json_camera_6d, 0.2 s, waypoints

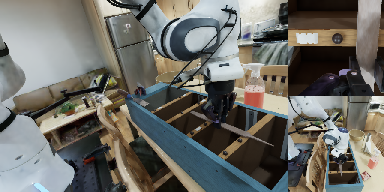R 241 85 445, 23 89 39, 85 -38 38, 21. Camera 483, -24 -89 -39
{"arm": {"position": [0.241, 0.085, 0.445], "rotation": [-0.483, -0.246, 0.840, 0.846, -0.379, 0.375], "gripper": 0.021}}

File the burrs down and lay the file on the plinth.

{"arm": {"position": [0.243, 0.081, 0.445], "rotation": [-0.484, -0.242, 0.841, 0.843, -0.385, 0.374], "gripper": 0.000}}
